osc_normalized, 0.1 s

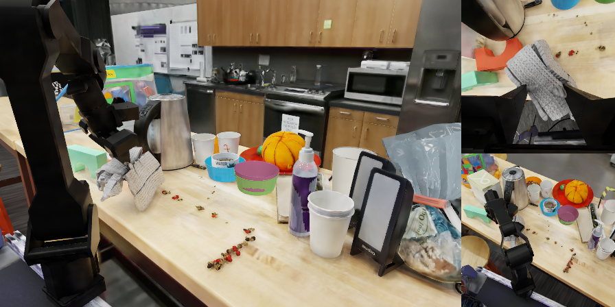R 239 196 115, 37 4 -93, -20 -97 -12, 53. Camera -166 -405 357, 78 54 -33, 57 -82 0

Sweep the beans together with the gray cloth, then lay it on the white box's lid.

[-0.021, 0.029, -0.007, 0.000, 0.000, 0.000, -0.09]
